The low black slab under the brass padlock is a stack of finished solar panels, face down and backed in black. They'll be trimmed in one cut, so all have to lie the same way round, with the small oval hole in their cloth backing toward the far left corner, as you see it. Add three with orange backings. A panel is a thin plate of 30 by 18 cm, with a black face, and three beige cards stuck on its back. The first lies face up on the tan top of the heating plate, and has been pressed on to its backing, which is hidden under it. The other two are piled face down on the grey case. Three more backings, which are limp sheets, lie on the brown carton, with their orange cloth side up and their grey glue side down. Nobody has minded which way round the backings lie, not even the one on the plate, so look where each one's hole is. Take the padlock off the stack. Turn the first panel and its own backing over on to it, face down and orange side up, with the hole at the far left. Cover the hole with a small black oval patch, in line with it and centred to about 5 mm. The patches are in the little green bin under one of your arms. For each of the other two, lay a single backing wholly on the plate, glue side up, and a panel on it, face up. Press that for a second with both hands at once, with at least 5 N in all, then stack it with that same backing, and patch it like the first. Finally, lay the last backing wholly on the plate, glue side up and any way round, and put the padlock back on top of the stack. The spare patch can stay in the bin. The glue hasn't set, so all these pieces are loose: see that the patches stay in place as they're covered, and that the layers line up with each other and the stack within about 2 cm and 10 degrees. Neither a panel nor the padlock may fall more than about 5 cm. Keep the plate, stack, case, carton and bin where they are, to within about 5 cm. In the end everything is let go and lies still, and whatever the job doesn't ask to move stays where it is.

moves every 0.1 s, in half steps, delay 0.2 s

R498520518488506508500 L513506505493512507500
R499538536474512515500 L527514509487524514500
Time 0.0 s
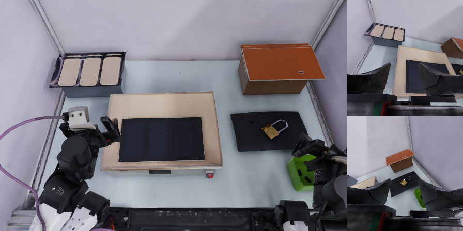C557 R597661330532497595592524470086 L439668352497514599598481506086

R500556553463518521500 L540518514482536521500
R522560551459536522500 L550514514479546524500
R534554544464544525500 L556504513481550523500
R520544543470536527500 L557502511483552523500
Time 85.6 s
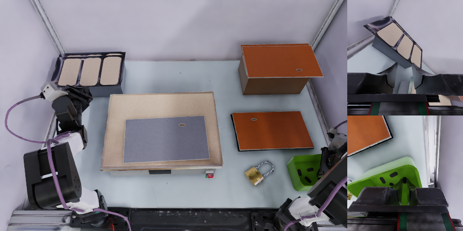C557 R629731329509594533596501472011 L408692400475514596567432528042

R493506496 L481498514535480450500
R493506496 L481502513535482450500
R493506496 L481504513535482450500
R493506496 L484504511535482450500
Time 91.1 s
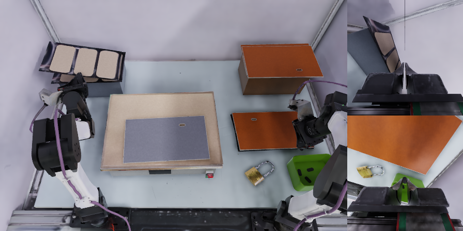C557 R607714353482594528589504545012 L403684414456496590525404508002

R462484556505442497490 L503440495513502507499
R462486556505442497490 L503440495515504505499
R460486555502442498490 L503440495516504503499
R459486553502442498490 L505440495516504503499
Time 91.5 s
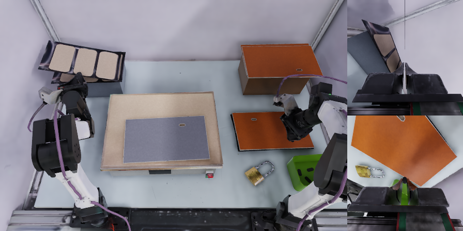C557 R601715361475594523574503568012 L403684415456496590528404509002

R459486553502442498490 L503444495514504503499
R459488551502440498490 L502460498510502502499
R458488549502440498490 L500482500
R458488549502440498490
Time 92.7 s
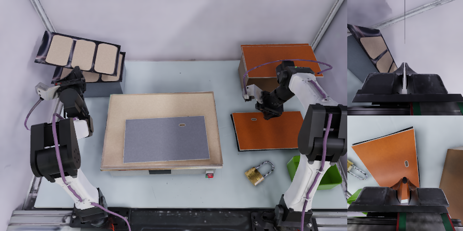C557 R585717383467594506516500599012 L404675414458488590530405502002

R488482510498478502490 L500510500
R488486510498478500490 L500510500
R485486505498478500490 L498510500
R485486505498478500490 L498510500
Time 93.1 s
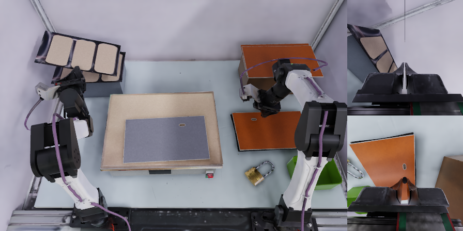C557 R583717386466594502506500600012 L404675414458488590530405502002

R489484504498482500490 L500510500
R495484503498486502490 L500510500
R498484498498490502490 L500508500
R501484494496492501490 L498506500
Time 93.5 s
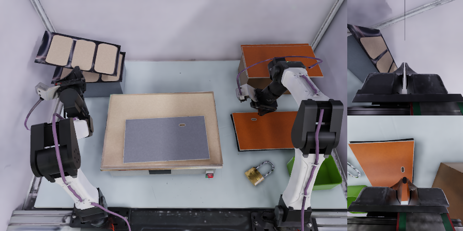C557 R580718388466594500499499600012 L404675414458488590530405502002

R500484492498494502490 L500504500
R501484494
R501484494
R499484496
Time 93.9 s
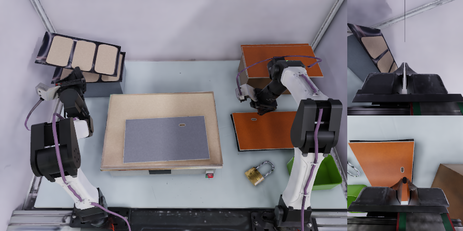C557 R580718388466594499497500600012 L404676414458489590530405502002

R498488498
R499494496
hold
hold
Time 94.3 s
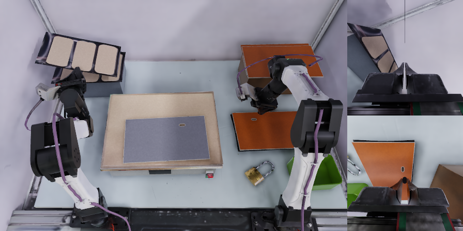C557 R580716387466594498495500600012 L404676414458489590530405503002

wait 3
R490512500
R480522498
R480526498
R478526498
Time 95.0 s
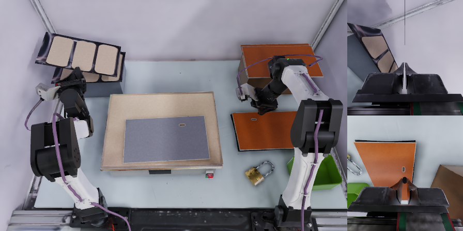C557 R580716387466594497495501600012 L404676414458489590530405503002

R481522504
R485520505502504498490
R485518505504506499490
R487514504504506499490
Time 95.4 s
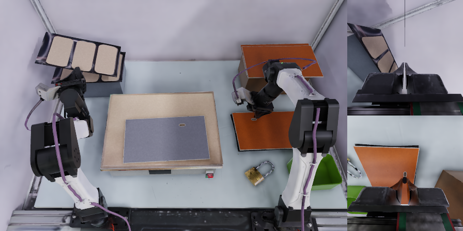C557 R577720386466594495493503600012 L404676414458489590530405503002

R493518503502506498490
R499516506502504498490
R500514508504504499490
R501514506
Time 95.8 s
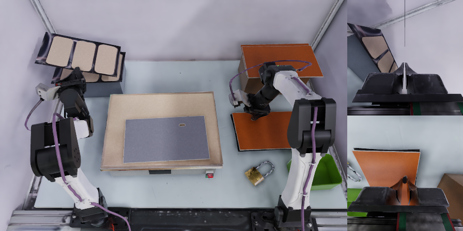C557 R575722386466594496494502600012 L404676414458489590530405503002

R502514502
R502510502
R502510502
R502508502
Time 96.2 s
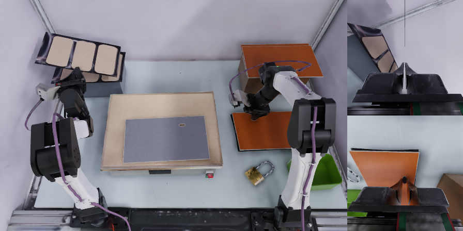C557 R575723386466594496494502600012 L404676414458489590530405503002

R502508502
R502506500
R502504500
hold
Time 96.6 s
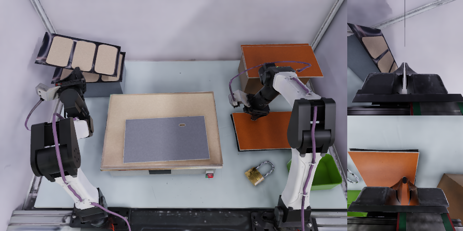C557 R575724386466594497494501600012 L404676414458489590530405503002

hold
hold
R502500500
R502502500
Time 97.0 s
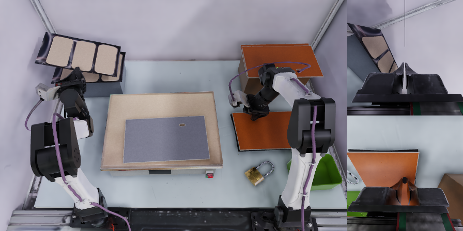C557 R575724386466594497495501600012 L404676414458489590530405503002

R502504500
R502506498
R502506498500500498514
R502504498500500498507
R502502500500500498506
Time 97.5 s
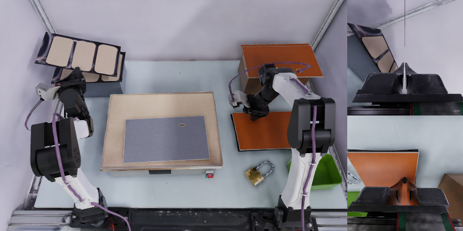C557 R575725386466594497495501600012 L404676414458489590530405503002

hold
hold
hold
hold
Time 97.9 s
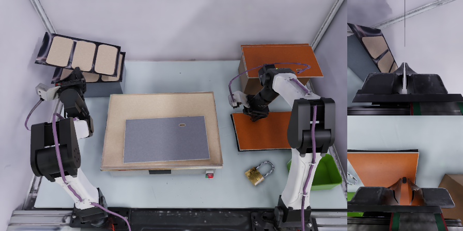C557 R575725386466594498496501600019 L404676414458489590530405503002

R502486498
R502470498
R511438498
R518404500
R516412501
R511436494
R511468484
R511478488
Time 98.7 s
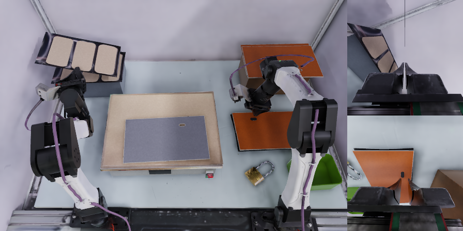C557 R575716388467594498496500600019 L404676414458489590530405503002

R511478494
R508478500
R505480505
R501486506
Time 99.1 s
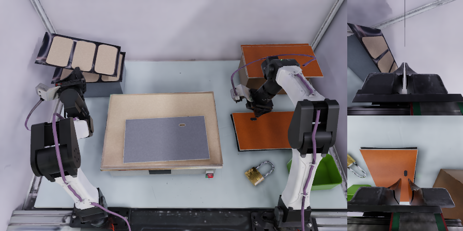C557 R576716385467594495496503600019 L404676414458489590530405503002

R499492504
hold
hold
hold
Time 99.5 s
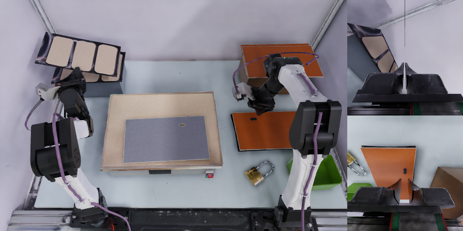C557 R576713386467594497495501600019 L404676414458489590530405503002

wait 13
R480476488501504515506 L518482483495506513499
R462450476502510529506 L537466469488510528499
R444426462502514541508 L553448451481514541499
R434410452502516549500 L567426442482520549499
R429408447499518555506 L575422444479522553499
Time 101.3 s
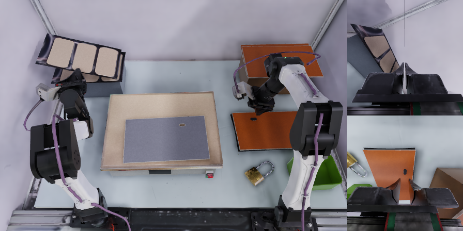C557 R574710385462593499496499600024 L405676412459491591534406506002

R426414442495518556500 L576444446473524554499
R426418444492518558505 L575470450465522554499
R426418444492518558500 L575478452462522556499
R425414446492518560506 L573470451464522556499
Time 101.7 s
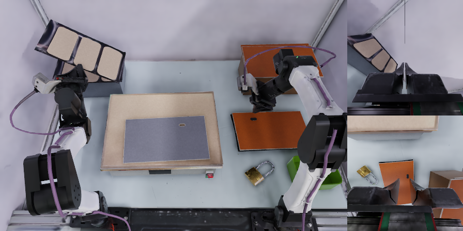C557 R565694379442581508505494600031 L415661402470488595557418508002

R426412450494518560500 L571456449468522557499
R425410456496518560505 L568452446470522557499
R426408461498516559500 L566454444470520557499
R427410465498516559500 L562462443470520555499
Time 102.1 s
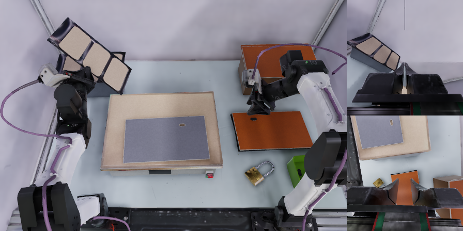C557 R557683371427567512514497599036 L424655396480494598573433511002

R427410469499514557500 L560470445469518553499
R439430479499508547500 L540484455475512544499
R444436487500506541500 L538486455475510544499
R449442490500504539500 L537486450474510548499
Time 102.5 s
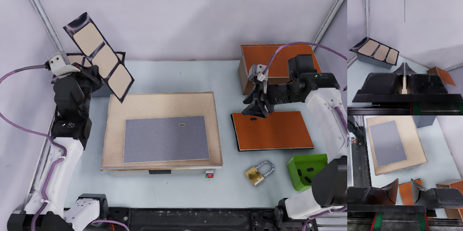C557 R549670364415547522526500597037 L436646389493502600589455507002

R457456491497504534500 L546478442475512552499
R463456492500502529500 L548468434479514555499
R469462500502500523500 L540478433483512556499
R475474501500498518500 L533490435484512558499
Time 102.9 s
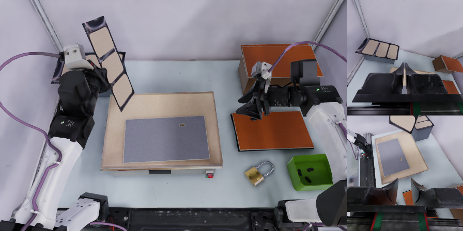C557 R544663361410535527530504595037 L445643383500512599597475503002

R479486502499496514500 L528502440490512559499
R483494503500496510500 L528504442494512558499
R485496501500494508500 L526504444503514558499
R488498500501494506500 L523502446507514556499
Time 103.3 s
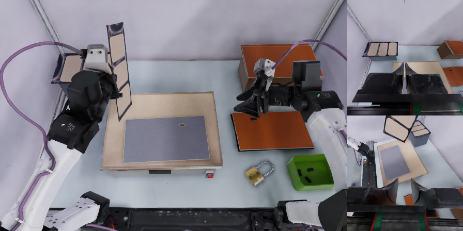C557 R542660361409530528531506595037 L453643374507519598600500493002

R488498500501494504500 L522510449511514557499
R488498500501494504500 L522524451509514559499
R490500500501494504500 L525534456509514559499
R494502501 L527532458511514557499
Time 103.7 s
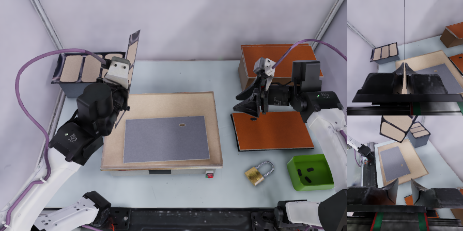C557 R541660361408529528530506595037 L461644366514518597595525481002

R498504502 L526532460513514556499
R499504504 L526530460516514554499
R501504504 L528530463516514552499
R501506504 L528534463516514550499
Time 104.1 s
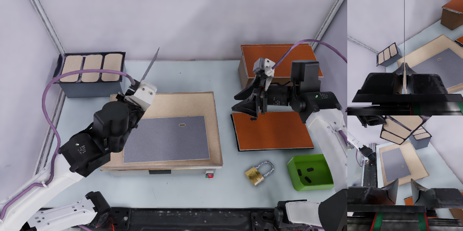C557 R541659361407527526528505596037 L468652359522521595581550471002

R501506504 L530540463516514550499
R502506502 L528544461516514550499
L530546461516514550499
L530548463517514548499
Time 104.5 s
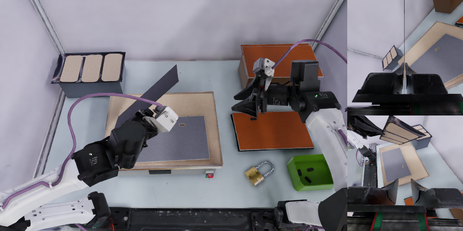C557 R541660361407527526528506596037 L476660352529522593562570464002

L531554466514514550499
L534560464514514552499
L533558466514514550499
L529552469514512544499
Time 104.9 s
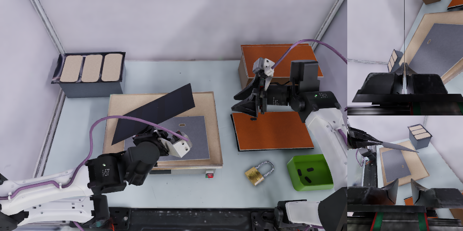C557 R541660361407527526528506596037 L482669345535525591539584462002

L521542478513510537499
L509522487511504525499
L506518491510502520499
L504518491509500518499
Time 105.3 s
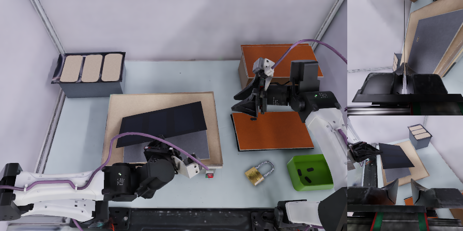C557 R541660361407527526528506596037 L488677341538528588518591463002

L504522489509502518499
L504524491508502520499
L500520492507500518499
L501514494507500516499
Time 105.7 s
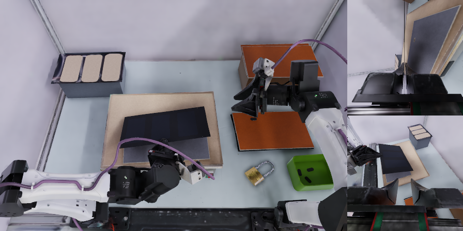C557 R541660361407527526528506596037 L490679339539529587513592464002

L500514492507500514499
L500514492507500514499
L497512495507500514499
L494508499508498512499
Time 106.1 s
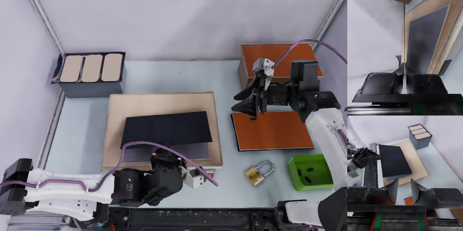C557 R541660361407527526528506596037 L492682337540531587507593464002

L492504500506496509499
L490502500507496507499
L490502500507496507499
L490502500507496507499
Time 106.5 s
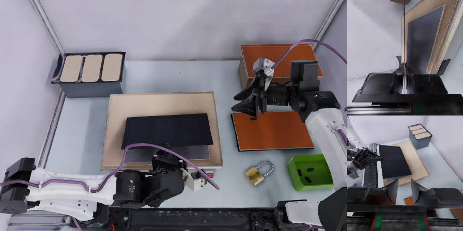C557 R541660361407527525528506596037 L492683337540531586504593464002

L491502502505496505499
L493502503503498505499
L496502501
hold
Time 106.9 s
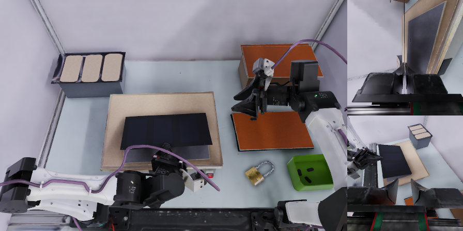C557 R541660361407527525528506596037 L491683337538530588503594467002

hold
hold
hold
L500508498
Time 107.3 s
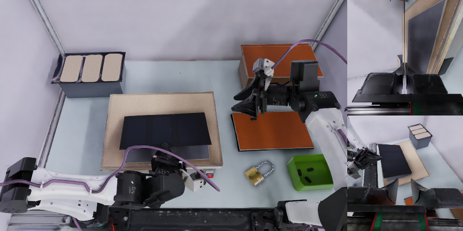C557 R541660361407527525528506596037 L491683337537530588502594467002

L502516498
L503522496
L507524497
L507520495486500497514
L507518497475500495510
L507516497462500494520
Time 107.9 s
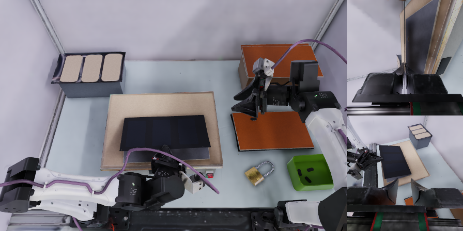C557 R541660361407527525528506596037 L491687337537531588500594467003

L507516495455502493510
L506526493452502494508
L503540486453504499500
L502546482455504499500
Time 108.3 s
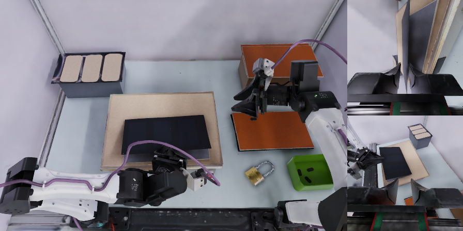C557 R541660361407527525528506596037 L491687337538541583504589454022

L504546480457504500500
L504540480458502498500
L506536481458502496500
L508520469466502495500
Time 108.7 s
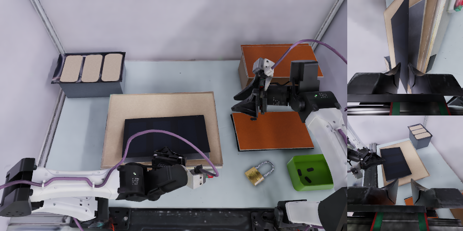C557 R541660361407527525528506596037 L491694336538555575502580440022

L509508457475502495500
L507484456482502496500
L506466462484500497500
L499454485480498498500
